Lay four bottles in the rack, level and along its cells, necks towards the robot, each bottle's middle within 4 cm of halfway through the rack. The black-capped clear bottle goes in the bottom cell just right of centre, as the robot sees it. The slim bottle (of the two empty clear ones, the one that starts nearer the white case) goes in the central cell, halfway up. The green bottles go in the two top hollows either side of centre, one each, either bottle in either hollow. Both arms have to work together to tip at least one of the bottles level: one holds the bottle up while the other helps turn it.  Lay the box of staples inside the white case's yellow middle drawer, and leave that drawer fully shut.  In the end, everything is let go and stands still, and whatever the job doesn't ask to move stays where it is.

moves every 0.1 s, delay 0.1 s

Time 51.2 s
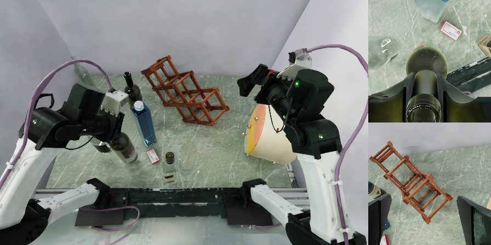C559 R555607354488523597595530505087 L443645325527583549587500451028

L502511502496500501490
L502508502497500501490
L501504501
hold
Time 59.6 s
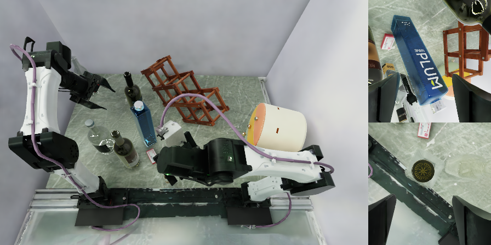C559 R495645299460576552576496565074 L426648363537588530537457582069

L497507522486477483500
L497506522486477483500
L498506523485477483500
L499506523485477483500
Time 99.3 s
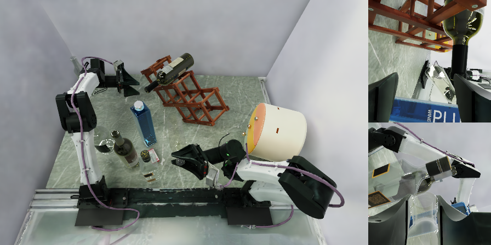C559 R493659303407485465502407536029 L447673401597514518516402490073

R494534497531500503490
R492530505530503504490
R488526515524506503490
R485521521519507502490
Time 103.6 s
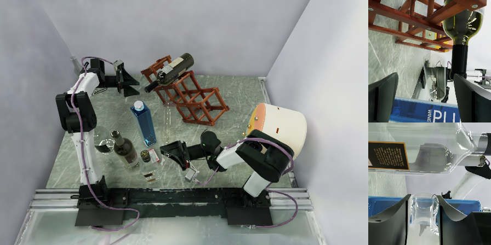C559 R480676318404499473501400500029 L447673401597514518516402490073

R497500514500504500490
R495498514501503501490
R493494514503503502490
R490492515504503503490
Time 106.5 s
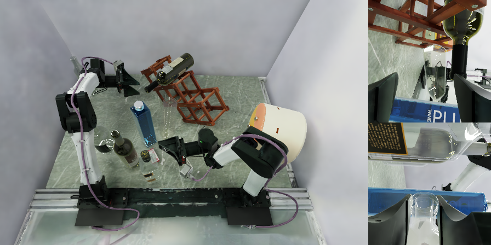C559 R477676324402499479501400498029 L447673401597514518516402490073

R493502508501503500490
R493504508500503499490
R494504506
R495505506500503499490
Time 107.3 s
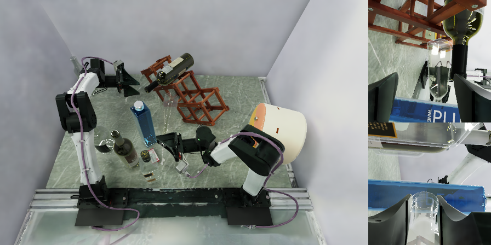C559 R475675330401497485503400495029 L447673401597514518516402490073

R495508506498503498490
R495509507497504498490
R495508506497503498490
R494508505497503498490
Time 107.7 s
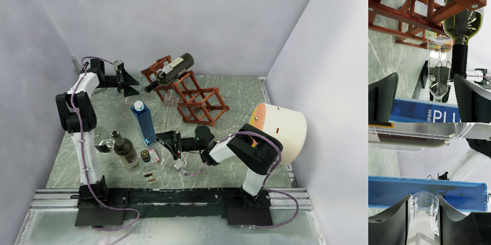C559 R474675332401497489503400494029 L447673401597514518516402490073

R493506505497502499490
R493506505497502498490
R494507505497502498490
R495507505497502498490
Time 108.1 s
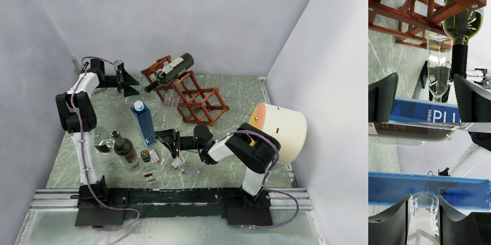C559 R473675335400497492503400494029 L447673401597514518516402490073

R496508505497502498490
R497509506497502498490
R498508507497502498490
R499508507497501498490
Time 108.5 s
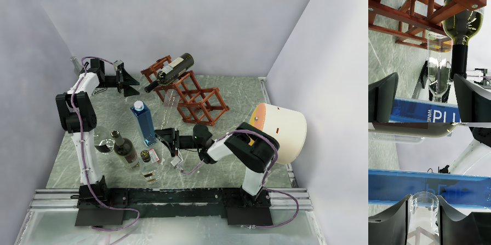C559 R472675336400497494503400494029 L447673401597514518516402490073

R499507508497500498490
R499507509497499499490
R500506510497499499490
R500506509497499499490
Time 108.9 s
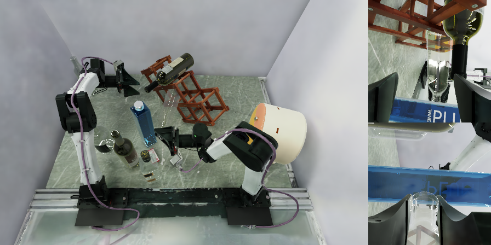C559 R472675339400497495503400494029 L447673401597514518516402490073

R500505506497498499490
R499505505497498499490
R499506504497498499490
R499506505497498499490
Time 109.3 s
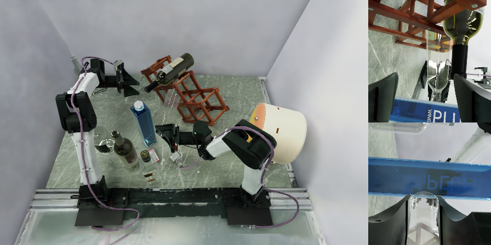C559 R472675342400497497504400494029 L447673401597514518516402490073

R499506505497498499490
R500505506497498499490
R500505504497498499490
R500505504497498499490
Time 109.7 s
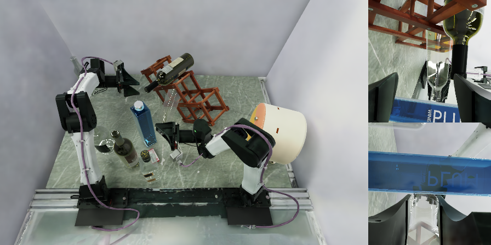C559 R473675345400496497504400494029 L447673401597514518516402490073

R499506505497499499490
R499507506497499499490
R500507506497500499490
R500506507497501499490
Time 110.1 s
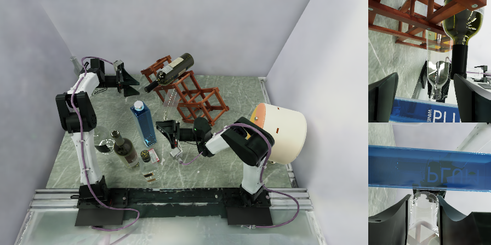C559 R473675347400496498504400493029 L447673401597514518516402490073

R500506507497501499490
R499506509497502499490
R498506510497502499490
R498507510497503499490
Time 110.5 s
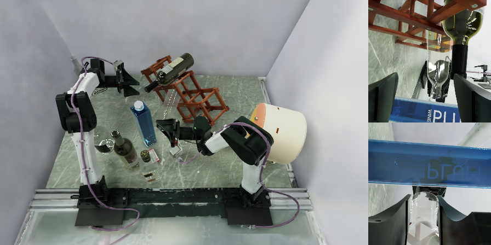C559 R473675349400495499505400493029 L447673401597514518516402490073

R498508509497503499490
R499507506497502499490
R499507504497501499490
R500506503497501499490
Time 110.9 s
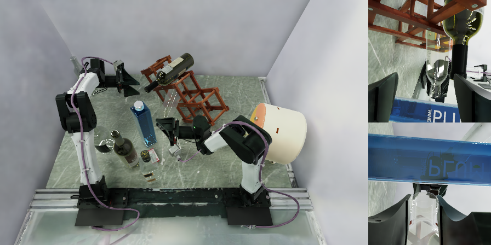C559 R472675351400495501504400493029 L447673401597514518516402490073

R500505502497501499490
R500505502497501499490
R500505502497501499490
R500505501
R500504501
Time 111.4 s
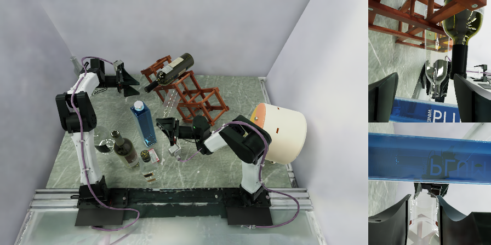C559 R472676351400496502504400494029 L447673401597514518516402490073

R500502500
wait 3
R499501503
R499501506500501500490
R498501509500502500490
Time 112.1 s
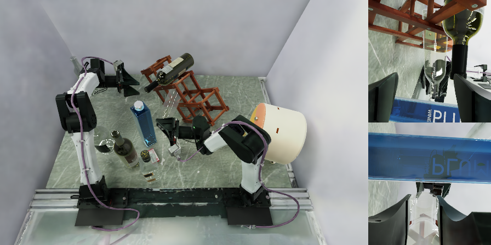C559 R472677351400496502504400495029 L447673401597514518516402490073

R499502508
R497503507500503500490
R495502506500504500490
R493502505500505500490
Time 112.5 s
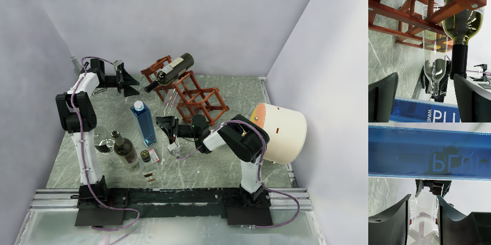C559 R471677354400496505504400495029 L447673401597514518516402490073

R491501504500505500490
R490500504500505500490
R490501500500503500490
R490502500500503500490
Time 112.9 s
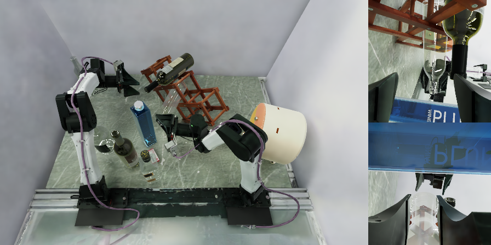C559 R471677357401496511504400495029 L447673401597514518516402490073

R491502500500503500490
R491502502500504500490
R491500503500505500490
R491500503500505500490
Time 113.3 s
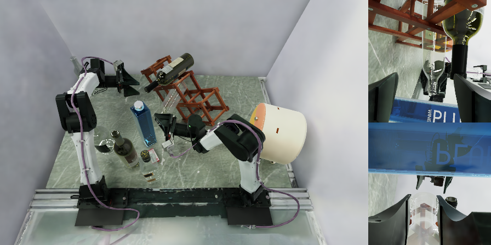C559 R469677359401496515504400495029 L447673401597514518516402490073

R491500503501505500490
R491501503501505500490
R492502504500505500490
R492502503500504500490
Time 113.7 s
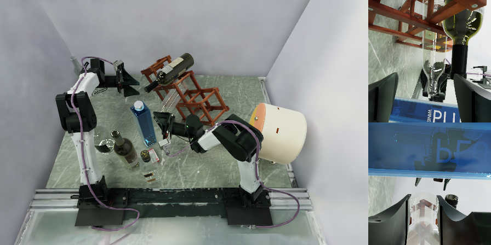C559 R468677361402495521504400494029 L447673401597514518516402490073

R492501503501504500490
R493500503501504501490
R493500503501505501490
R493500502501505501490
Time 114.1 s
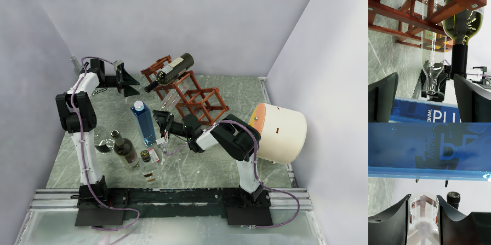C559 R467678364404495526503400494029 L447673401597514518516402490073

R493499503501505501490
R493497503501504501490
R494496505501504501490
R495497502501503501490
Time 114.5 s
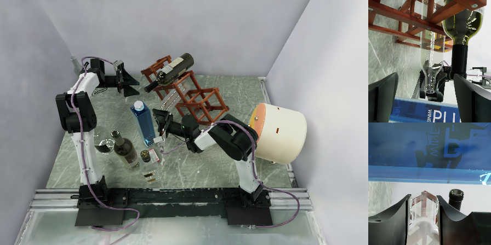C559 R466678366405495532503400494029 L447673401597514518516402490073

R496499502501502500490
R497501502501502500490
R496501501
R497500502501502500490
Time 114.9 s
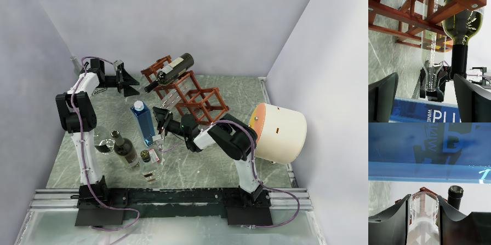C559 R466678369407494535504400493029 L447673401597514518516402490073

R499499503
R500499505501502500490
R501499506501502500490
R501500506
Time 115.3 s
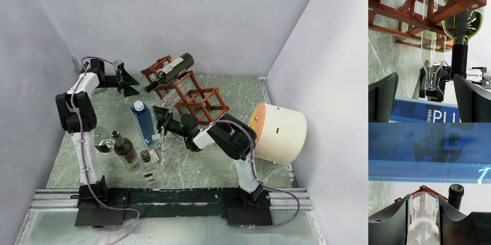C559 R466677370407494537504400493029 L447673401597514518516402490073

R502501506501502500490
R502501506
R503500507
R503498508501502501490
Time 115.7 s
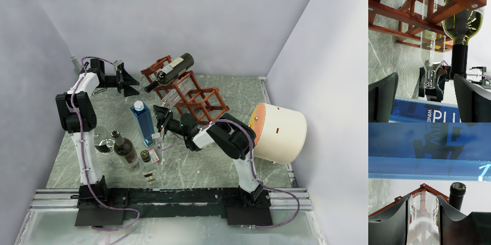C559 R466678371408494539504400493029 L447673401597514518516402490073

R504496509
R503497507
R503498506502502501490
R503499506
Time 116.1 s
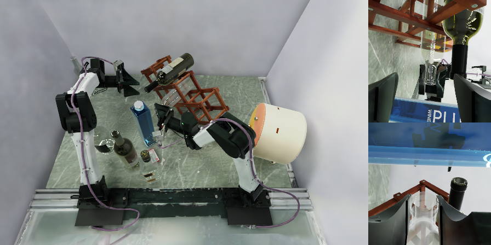C559 R467678374409493540504400492029 L447673401597514518516402490073

R502499507
R503496507502501501490
R502494505
R500494501
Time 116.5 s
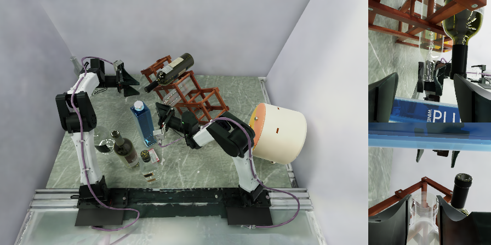C559 R468679376410494542504400492029 L447673401597514518516402490073

R499495499
R499495498
R499495498
R499496498
R499496498
R499495498
R499496498
R499496499
R499497499
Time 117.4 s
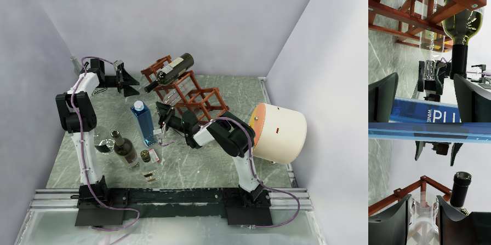C559 R469678376410493542504400492029 L447673401597514518516402490073

R499497499
hold
hold
hold
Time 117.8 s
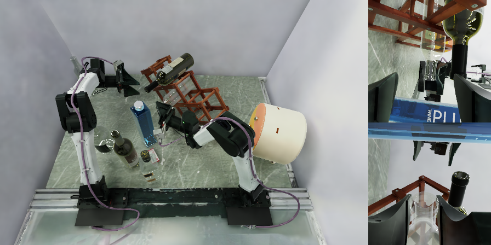C559 R469678376410492542505401491029 L447673401597514518516402490073

hold
R501502503498501499490
R503503506496502497490
R505505510495502497490
R507507512495502497490
R512508515496502498490
R516510518496503498490
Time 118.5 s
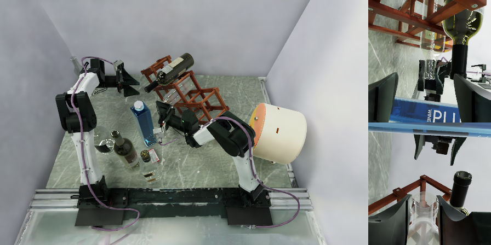C559 R469678378410493543503400492029 L447673401597514518516402490073

R513517513494502498490
R507524507491500497490
R502531501489499496490
R500536498486498495490
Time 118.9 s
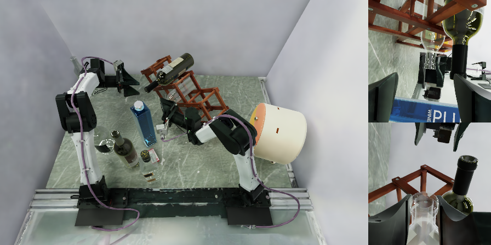C559 R473679382412494546503400492029 L447673401597514518516402490073

R501537497485499494490
R502537497485499494490
R502536497485500494540
R503538497485500494540
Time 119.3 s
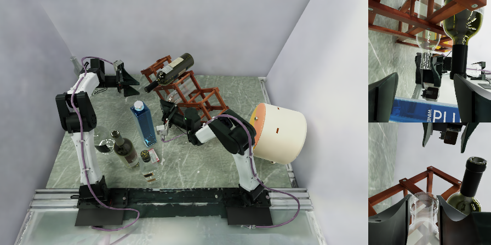C559 R473681382411496546502400495029 L447673401597514518516402490073

R503539497484500494540
R503541496483500494510
R503543496483500494505
R503544496482500494500
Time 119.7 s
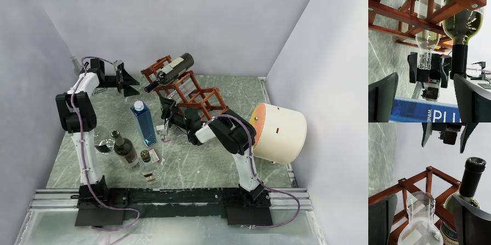C559 R472681382411496546502400495072 L447673401597514518516402490073

R508542485483500494500
R513540473484500494500
R518537463484500494500
R519531461485501494500
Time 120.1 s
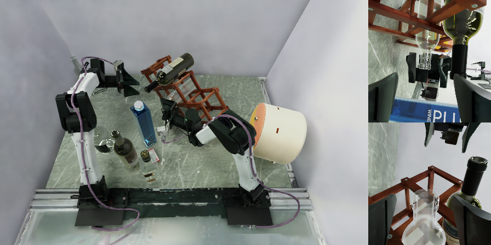C559 R474683380411498546500400496073 L447673401597514518516402490073

R514520465487500496500
R511506467490500497500
R513501467490500497500
R511509474489501496500
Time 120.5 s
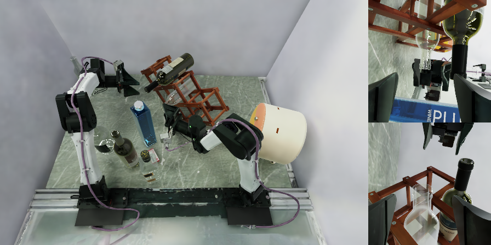C559 R478680371411497545501400495073 L447673401597514518516402490073

R508519482488501495500
R505535490485501493500
R506546493483501492500
R506547493483501492500
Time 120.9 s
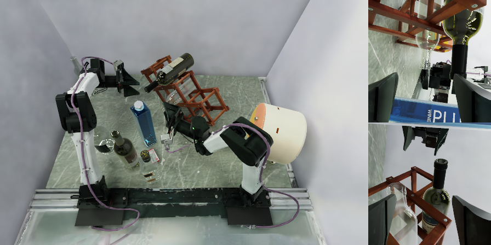C559 R478671368411491545505401490073 L447673401597514518516402490073

R506547492483501492500
R504543493484501492500
R502535496486500494500
R500526498490500495500
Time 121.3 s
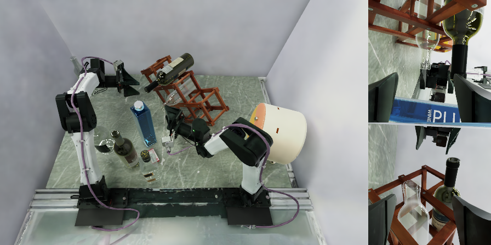C559 R480677366411497546501400497073 L447673401597514518516402490073

R501519500493500496500
R501514500496500497500
R500508500498500498500
R500503500
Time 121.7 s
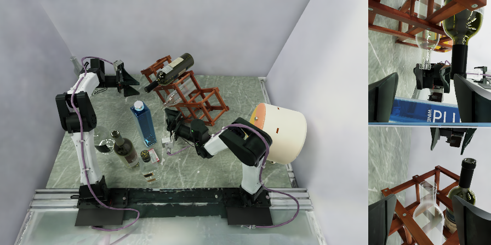C559 R480682365411504546498400505073 L447673401597514518516402490073

hold
R500496500
R500496500
R500496500
R500497500
R500497500
R500497500
R500497500
R500497500
R500497500
R500497500
R500497500
R502494496497500502500
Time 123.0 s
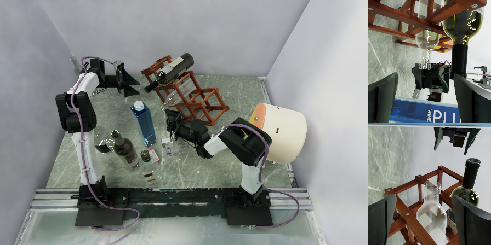C559 R480683365411505546497400505073 L447673401597514518516402490073

R504492492492500504500
R507486485486501507500
R507479479481501510500
R506477473476502512500
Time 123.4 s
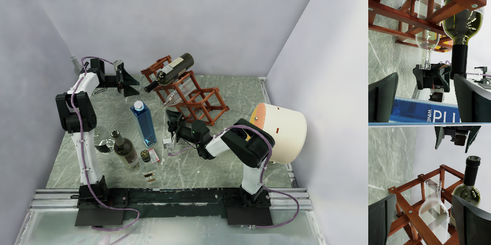C559 R482682363411505546500401511073 L447673401597514518516402490073

R505482470473502512500
R505490468470503511500
R505495468468503510500
R505496466468503509500
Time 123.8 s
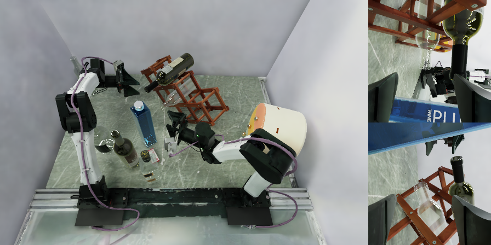C559 R483672354411502545512405529073 L447673401597514518516402490073

R506496466468504509500
R508496464468504509500
R509498463467504509500
R511500462467503508500
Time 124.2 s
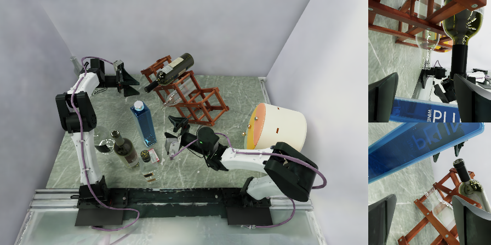C559 R483666342411503545523417550073 L447673401597514518516402490073

R512500462466503507500
R513501461466503506500
R513502461466502506500
R512502460467502505500
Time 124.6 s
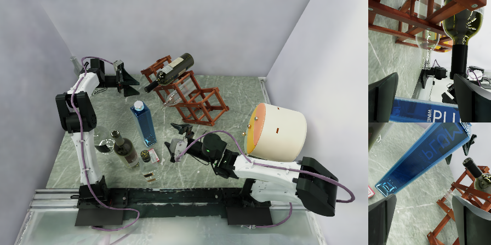C559 R486659330410504544531435570073 L447673401597514518516402490073

R512503460467501505500
R508502460467501505500
R505499460468501505500
R498497462469500505500
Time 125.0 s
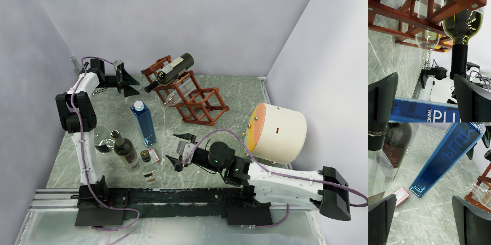C559 R489657317409508540534459585073 L447673401597514518516402490073

R493493466471501505500
R493491475476502504500
R489492484481502503500
R487494491485503502500
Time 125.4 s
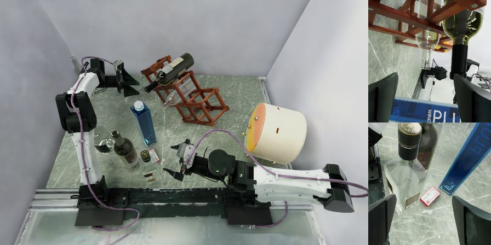C559 R487657306407513535533481593073 L447673401597514518516402490073

R485495494488502502500
R486494494490502502500
R487490495492501503500
R488487496494501504500
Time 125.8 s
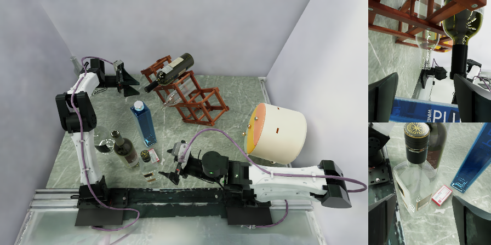C559 R483659304408518535534491594073 L447673401597514518516402490073

R488486496495501504500
R488485496495501505500
R487483496495501505500
R489482498496501506500
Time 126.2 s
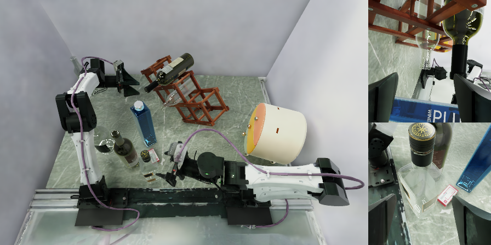C559 R481659303408520534534495594073 L447673401597514518516402490073

R492482499497501505500
R495483500498501505500
R495483500499501505500
R495484500499501504500
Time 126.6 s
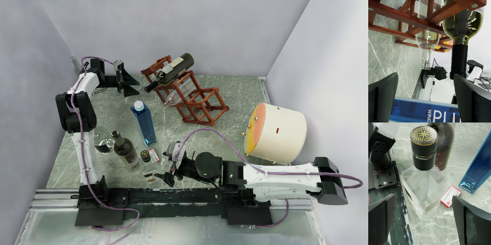C559 R480659302408520534534497594073 L447673401597514518516402490073

R495484500499501504500
R496486500499501504500
R498492500
hold
